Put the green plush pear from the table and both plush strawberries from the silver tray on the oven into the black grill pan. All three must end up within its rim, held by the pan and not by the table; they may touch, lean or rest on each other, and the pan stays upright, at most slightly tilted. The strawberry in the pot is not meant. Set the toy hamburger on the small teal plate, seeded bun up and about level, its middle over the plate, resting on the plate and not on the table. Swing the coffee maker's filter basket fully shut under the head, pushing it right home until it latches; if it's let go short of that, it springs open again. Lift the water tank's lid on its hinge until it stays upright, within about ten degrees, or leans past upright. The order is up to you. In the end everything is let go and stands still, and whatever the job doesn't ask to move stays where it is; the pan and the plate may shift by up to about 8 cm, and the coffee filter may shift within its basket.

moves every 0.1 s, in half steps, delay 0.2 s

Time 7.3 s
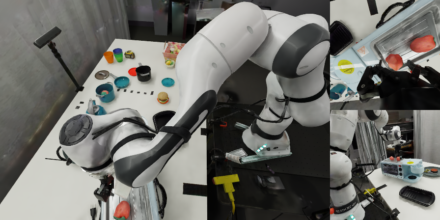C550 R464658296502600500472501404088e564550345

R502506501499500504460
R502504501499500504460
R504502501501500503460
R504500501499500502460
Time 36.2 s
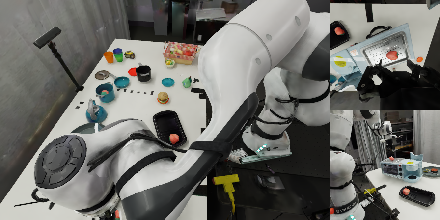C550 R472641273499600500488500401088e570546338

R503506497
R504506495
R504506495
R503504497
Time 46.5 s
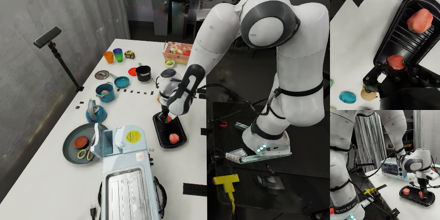C550 R507703398501600501429501429047e568545372

R482508502497496501521
R482508502497496501521
R485508500497498501515
R491506501497498501507
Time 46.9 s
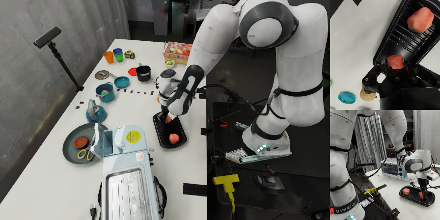C550 R506704398501600501430501429057e567546373

R496504500
hold
hold
hold
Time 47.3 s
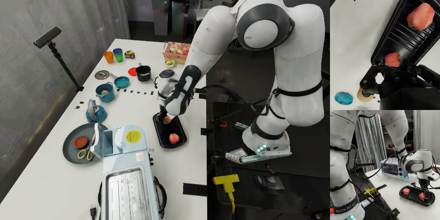C550 R504705398500600500431500428068e566547373

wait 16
R504500500
hold
hold
hold
hold
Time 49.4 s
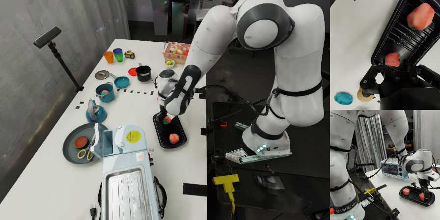C550 R504705398500600500431500428068e567547373

hold
R499468502
R499436502
R500410517501500498521
R500398532501500498521
R500414554503498499518
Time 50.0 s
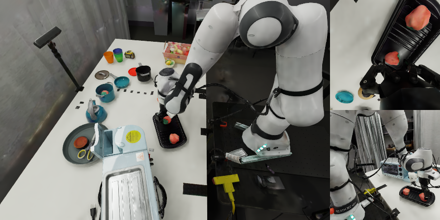C550 R504701398500600499430499428069e569545373

R500438571503496499509
R499466584
R496484593503496497500
R489494599503496497500
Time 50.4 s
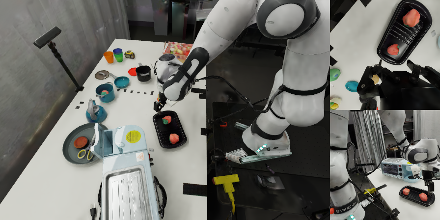C550 R503688405498600499429498429088e577539373

R482500600503496497500
R477506603502496494500
R477514603502496494500
R478518577502496494500
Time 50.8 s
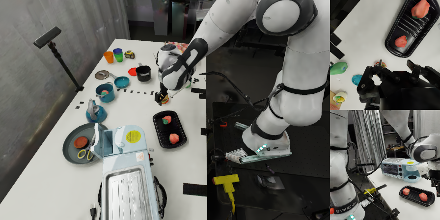C550 R504684418498600499429498429088e578539376

R478522571501496496500
R479522565501496496500
R480520563
R479518552
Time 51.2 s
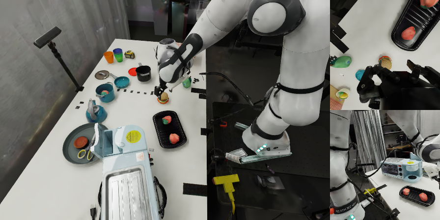C550 R502684429499600499429499429088e576541380

R482518547
R481518542
R483518538
R485516537
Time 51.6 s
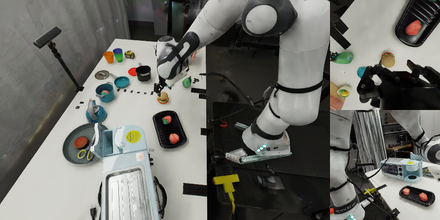C550 R501684435499600500429499429088e574543382

R486516535
R486516535
R487518533
R486518531
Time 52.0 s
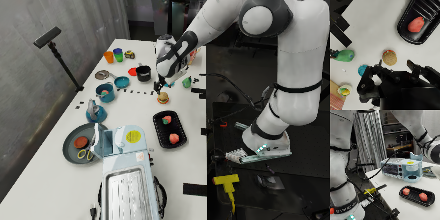C550 R501684439499600500430499429088e574544384

R486518525
R488518519
R488516515
R489516513
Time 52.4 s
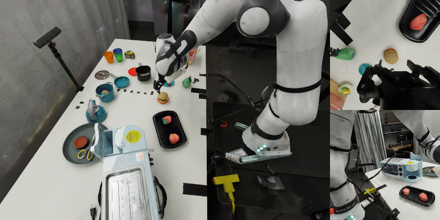C550 R500684441499600500430499429088e573545385

R489516513
R490516513
R491516512
R494512510
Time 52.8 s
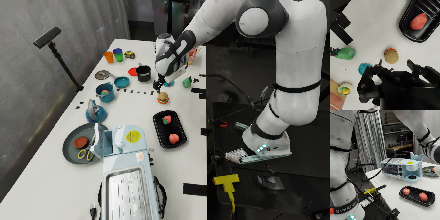C550 R500685441499600500430499429088e573545385

R496506505
hold
hold
R501496498
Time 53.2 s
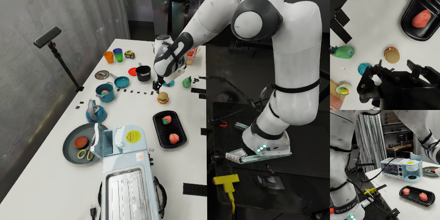C550 R499687443500600500430500428088e571547386

R501496496
R501496496
R503496497
R503496497
R503496497
R501496496
R501496496
R503496497
R503496497
R503498497
R503500497
R503500497
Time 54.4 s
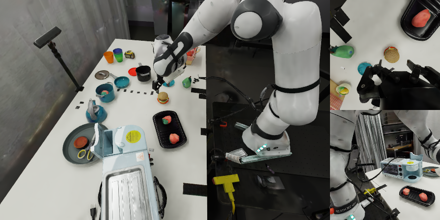C550 R499686443500600500430500428088e571547386

R503500497
R503500499
hold
hold
